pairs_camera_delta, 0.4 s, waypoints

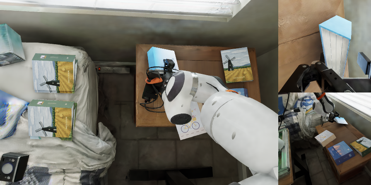R 115 -121 876, -6 -62 79, 20 -78 -59, 61. Camera 876, 8 -16 -98

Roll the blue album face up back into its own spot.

position x=+1 y=+30 z=+25 rotation rx=+1.0 ry=+0.2 rz=+0.8 grip=-1
